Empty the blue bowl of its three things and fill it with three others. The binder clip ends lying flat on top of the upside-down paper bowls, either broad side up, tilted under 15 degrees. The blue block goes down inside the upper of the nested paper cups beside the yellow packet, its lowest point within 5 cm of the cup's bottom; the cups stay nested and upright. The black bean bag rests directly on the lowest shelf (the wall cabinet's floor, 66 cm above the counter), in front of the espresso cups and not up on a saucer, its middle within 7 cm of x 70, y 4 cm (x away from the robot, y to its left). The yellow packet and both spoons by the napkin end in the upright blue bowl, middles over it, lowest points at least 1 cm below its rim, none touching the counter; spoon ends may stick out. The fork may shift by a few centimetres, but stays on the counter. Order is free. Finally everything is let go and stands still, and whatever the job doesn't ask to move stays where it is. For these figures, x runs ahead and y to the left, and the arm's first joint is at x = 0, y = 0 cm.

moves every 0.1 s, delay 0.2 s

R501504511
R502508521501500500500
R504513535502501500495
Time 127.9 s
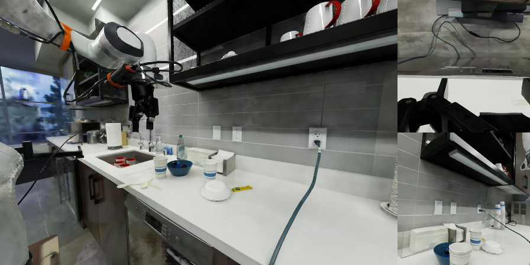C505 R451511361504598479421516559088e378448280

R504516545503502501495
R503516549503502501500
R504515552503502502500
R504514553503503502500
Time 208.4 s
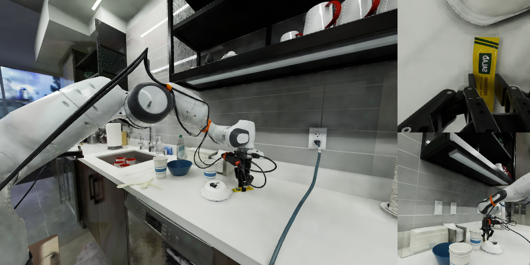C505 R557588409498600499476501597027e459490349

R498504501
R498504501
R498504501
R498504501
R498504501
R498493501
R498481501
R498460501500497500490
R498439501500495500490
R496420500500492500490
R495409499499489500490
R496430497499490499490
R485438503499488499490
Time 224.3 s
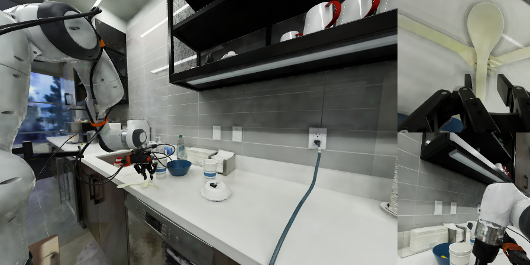C505 R428585433512597519401509512036e410448333

R502507509
R501507509
R501507509
R501507507
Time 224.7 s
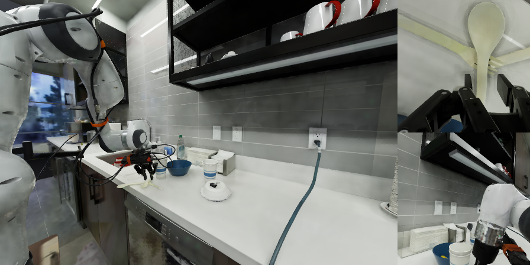C505 R428586434512597520401510512036e410448334

R500505505
R499503503
R498500502
R499498501
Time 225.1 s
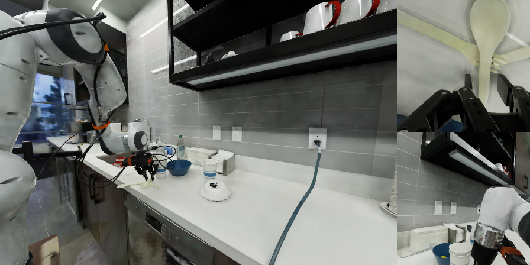C505 R428588435512597521401510513036e411449336

R500498500
R501498499
R501499498
R500499498
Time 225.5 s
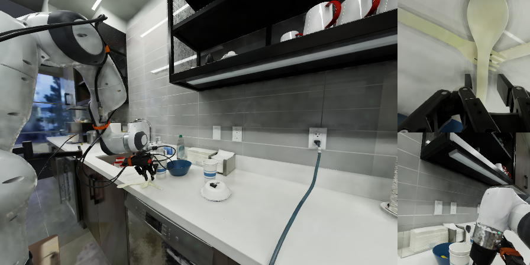C505 R428588436512597522401510513036e411450336

R500499498
R500499498
R500499498
R500499498
R500499498
R500499498
R500499498
R500499498
R500499498
R500499498
R500499498
R500500497499500500464
R500501497499500500464
R500501497499500500468
R500501498499500500477
R500500499499500500486
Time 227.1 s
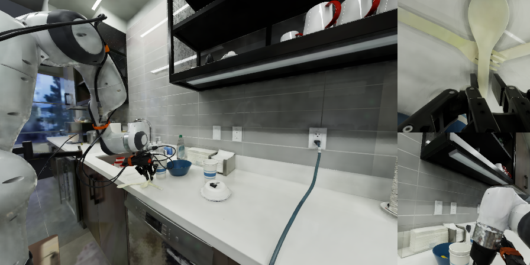C505 R428588436512597522401510513019e411450336

R500500499500500500488
R500500500500500500488
R500500500500500500488
hold
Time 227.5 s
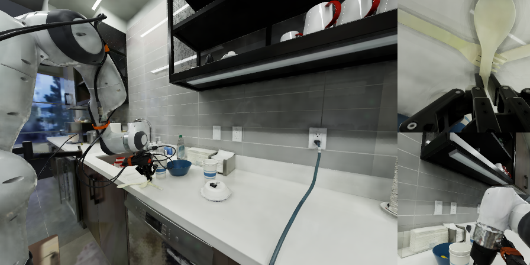C505 R428588436512597521401510513012e410449335

R497493494
R494485487
R495476479
R497470474
R507468469499499501490
R516469465
R522473466498499502490
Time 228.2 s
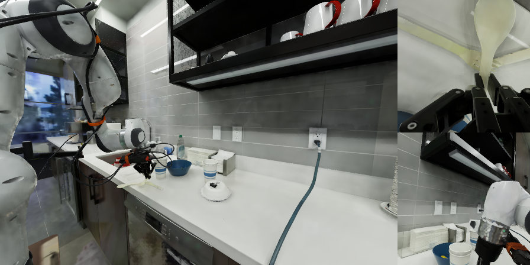C505 R428582431513597521401510513012e408447329

R533470465496499502490
R542465464494498502490
R546466479494498502490
R545468495495498502490
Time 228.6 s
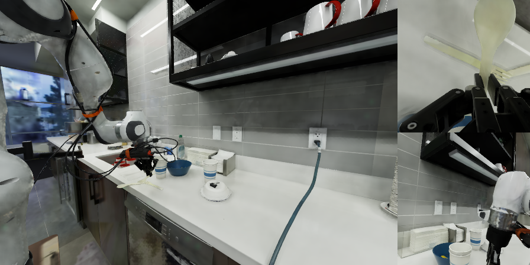C505 R435574421512598517401510512012e405443318

R542472511495498503490
R529483517497498503490
R527488528497498503490
R528493536497498503490
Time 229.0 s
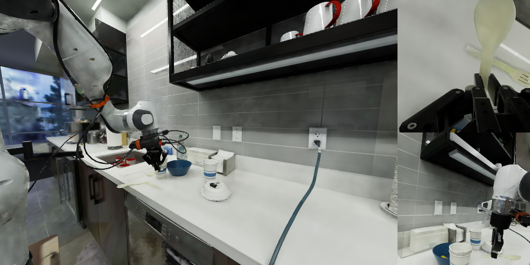C505 R448564415513599510401511511012e404442312

R532494543496498504490
R528498538496499503490
R528501543496499503490
R527502547496498503490
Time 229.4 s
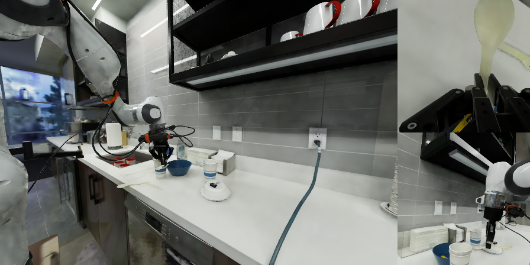C505 R455559421512599507401511510012e407443317

R529502552495498503490
R525503545496498503490
R524506548496498502490
R522508551496498502490
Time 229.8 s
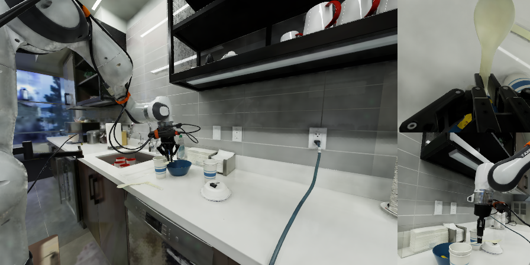C505 R461557430511599503401510510012e412446326

R522509557495498502490
R518509549496497502490
R515515552495497501490
R513520554495497501490
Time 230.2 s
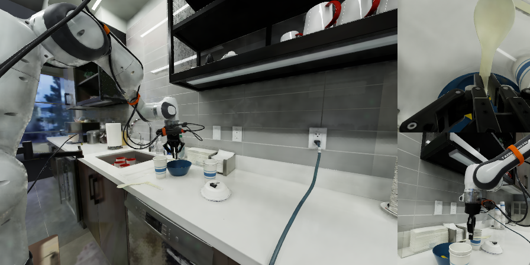C505 R466557440509600499401509510012e417451337

R512523559494497501490
R510522550496498501490
R509531546495498501490
R508537540495498501490
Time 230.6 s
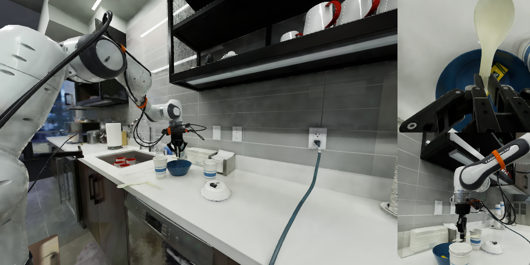C505 R469558451508600495401508508012e421458347

R507540536495499500490
R505533530497499500490
R504532524
R503528519
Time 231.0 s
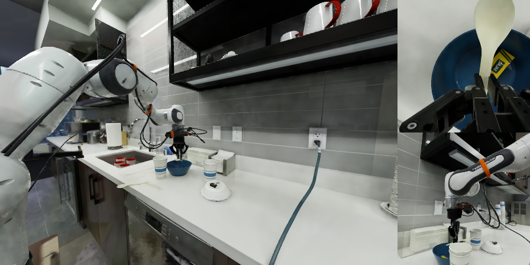C505 R470565459507599490400508506012e424467357

R502526516
R501524514
R501523514
R501522514
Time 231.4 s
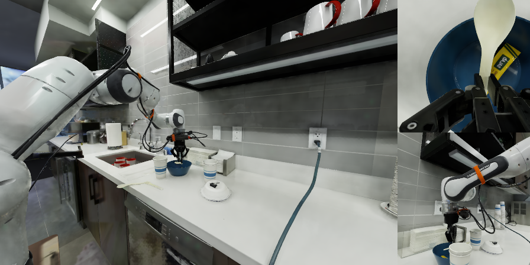C505 R470571461506599489400507505012e426472361

R501522514
R501522514
R501520515
R502519515
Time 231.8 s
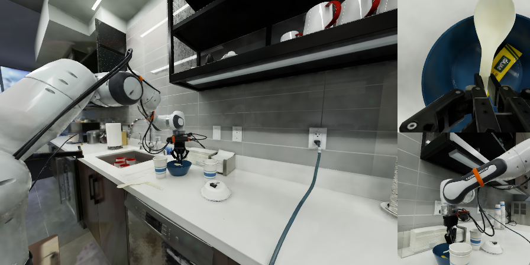C505 R470574461506599488400507505012e426473362

R503517515
R503517515
R503516515503500499490
R503515515503500499524
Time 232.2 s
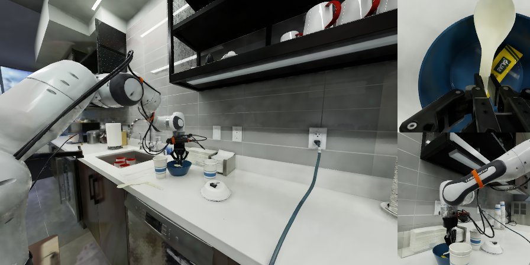C505 R470575461506599487400507505012e426474363

R503515515503500499524
R503515515503500499523
R502514512502500499514
R501510509501500499506
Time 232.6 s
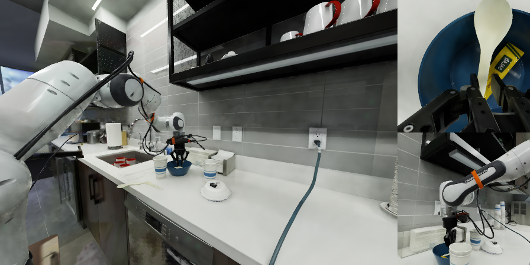C505 R470576462506599488400507505026e426475363

R501505505
R500499503
R500496500
R500496499
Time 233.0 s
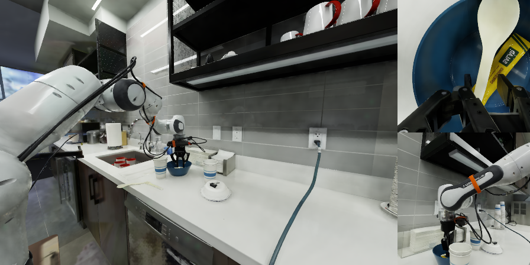C505 R470580465507599489400508505036e427478365

R499497497
R499499496
R499499496
R499499496
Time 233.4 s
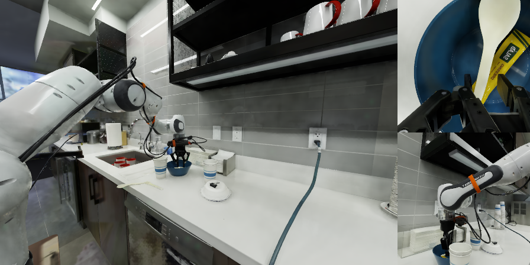C505 R471580466507599490400508505036e427478365

R499499496
R499499496
R499499496
R499499496
R499499496
R499499496
R499499496
R499499497
R499499498
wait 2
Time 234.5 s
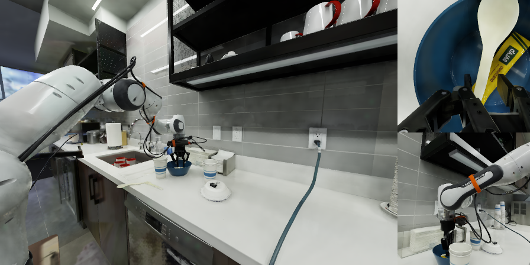C505 R470580465507599489400508505036e427478365

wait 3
R500489502
R499478503
R499458504500503500500
R499441505501505500500
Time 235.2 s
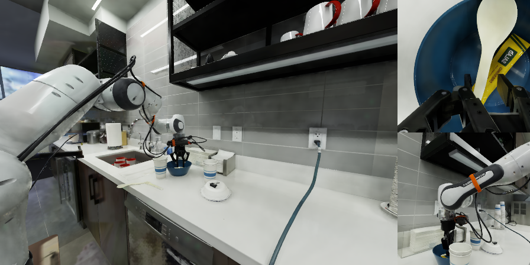C505 R470579465507599489400508505036e427477364

R495434503502512500500
R491435501503518501500
R479451493503521501500
R469466487504521502500
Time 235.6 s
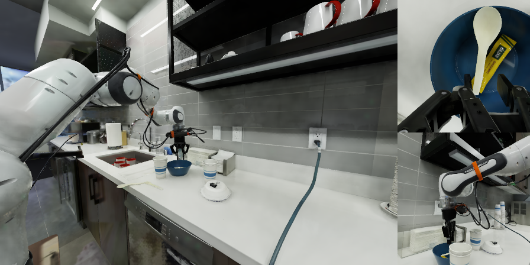C505 R470563464508599489401510512036e425472361

R465481484503518503500
R460492477503516503500
R458498474503515503500
R457501473504515502500
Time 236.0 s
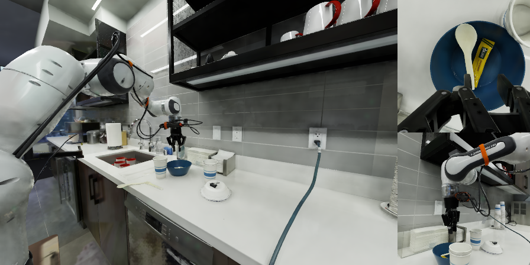C505 R463551461507599489406510532036e421465356

R467502480505511502500
R467503480505511502500
R465503479506513502500
R460504477506515503500
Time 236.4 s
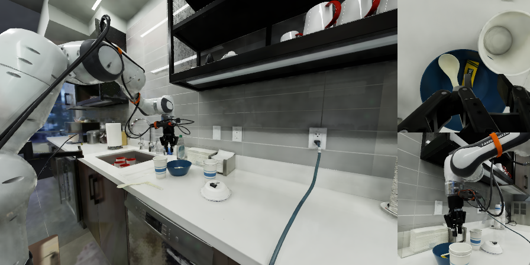C505 R453550453506599488411511543036e416457348

R467502484506511503500
R466501483506511502500
R464501483506513502500
R459502480506515502500
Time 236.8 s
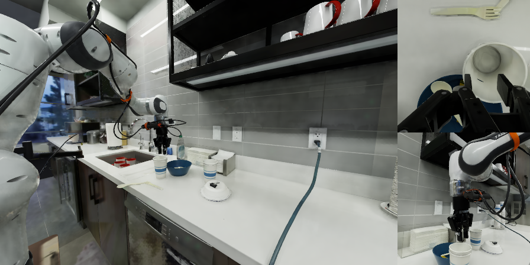C505 R444551445505599489416510554036e412452340

R467501486506511502500
R466500485506511502500
R464500484507513503500
R459501481507515503500
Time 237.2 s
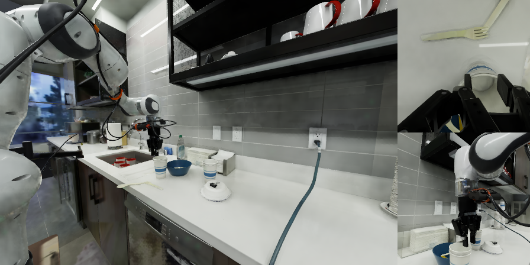C505 R434552438505599489423510564036e409448333

R467500487506512502500
R467505487506513502500
R466510487507516502500
R466514487507517503500
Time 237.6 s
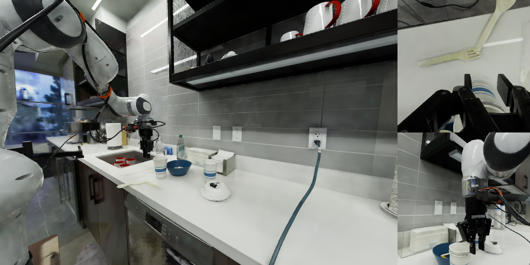C505 R425553431504600491432509573036e405445326

R468523488507518502500
R471530491507519502500
R476531494507519502500
R482532499506516503500
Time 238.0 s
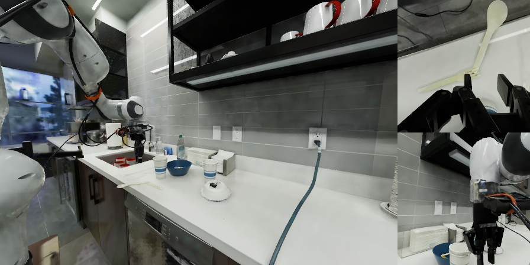C505 R417559425503600493444508583036e403444321

R488528504506514503500
R492524509505511503500
R493521512505509503500
R493518514504508503500
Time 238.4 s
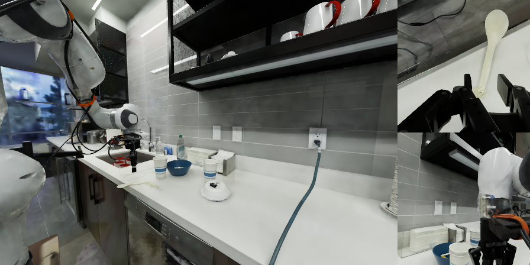C505 R413569421503600495457506590036e402444320

R494513515504506503500
R494510516504504503500
R495509516504503503500
R495509516503502503500
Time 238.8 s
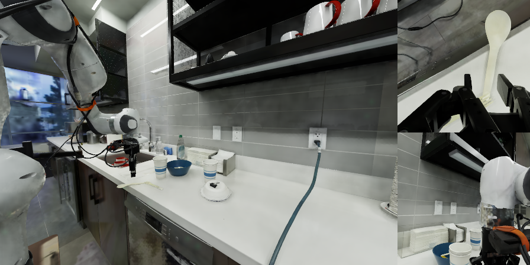C505 R412574420503600496463505593036e403444322

R495510515503502502500
R496510516503502502500
R496509516503501502500
R497506516503501502500
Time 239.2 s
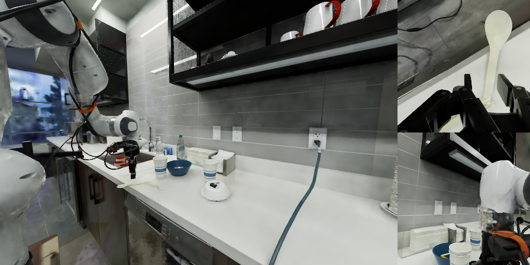C505 R412577420502600496464504593036e403444324

R497503516503501502500
R497501516504501502500
R497500516504501502500
R497500515504501502500
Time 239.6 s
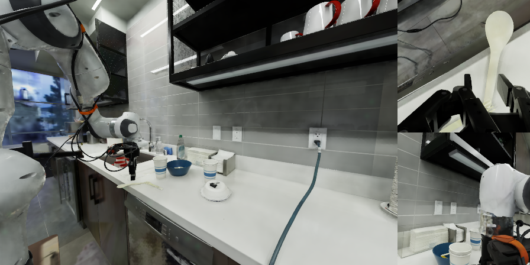C505 R412579420502600496464505593036e403445325

R497501512502501502500
R498501509
R499500507
R500499506
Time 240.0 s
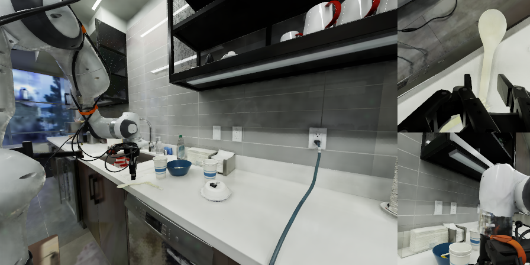C505 R411579422502600499464502593036e404445326

R500499503
hold
hold
R501500498
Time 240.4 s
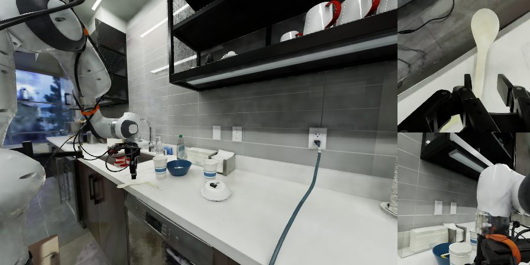C505 R411579424500600499465501594036e404445327

R501500498
R501500498
hold
hold
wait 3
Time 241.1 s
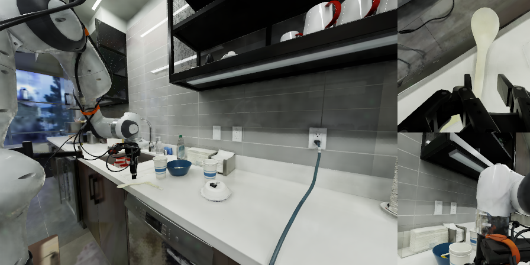C505 R411579425500600499465501594036e404446327

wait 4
R500506499
R500512500500501500500
R500512500
R500515501
R500515503
R500514505503502499500
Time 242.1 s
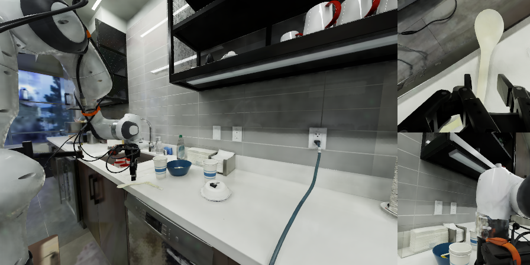C505 R411581423500600497465503594036e404446329

R501512506503502499500
R501512505503503499500
R501511505503503499500
R501509505503503499500
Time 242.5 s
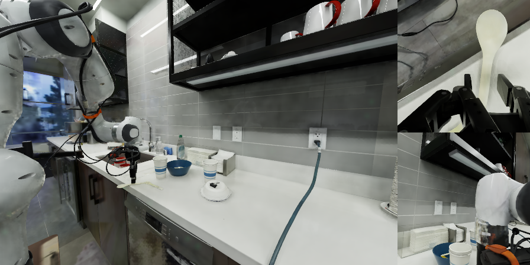C505 R410585423499600497465503594036e405447331

R501508505503503498500
R501507505503503498500
R501506504503503498500
R501506504503502498500
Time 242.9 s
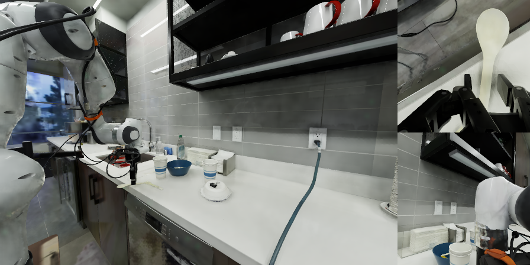C505 R410587423499600497465503594036e405447333

R501505504503502498500
R501504504503502498500
R502503504503502498500
R502502504503502498500
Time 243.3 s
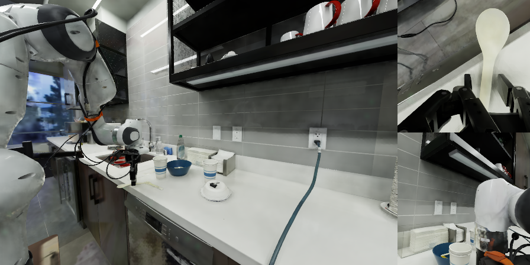C505 R410588423499600497466503594036e406448333

R502502504503502498500
R502502502502502498500
R501502501
hold
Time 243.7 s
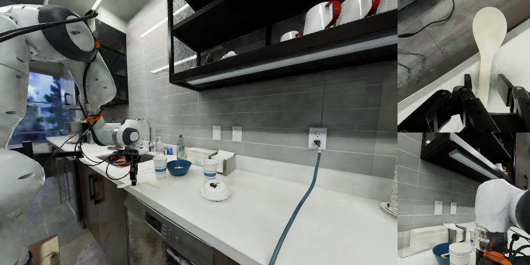C505 R410588424499600498467501594036e406448334

hold
hold
R500500500500499500464
R499500500500499500464
